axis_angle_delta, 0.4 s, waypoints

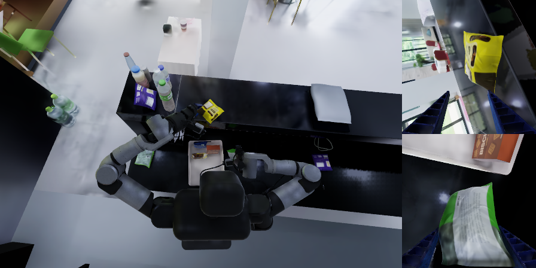R 318 -210 197, 36 4 -93, 90 24 36, 87. L 500 46 488, 59 -63 -50, -35 36 -86, 61. Camera 54 54 1281, 36 -2 -93, -1 -100 1

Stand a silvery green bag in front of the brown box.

right position: -1.1 5.1 4.1; rotation: -0.05 0.04 1.00 23.6; gripper: 8.1
left position: 0.0 0.0 0.0; gripper: 6.1
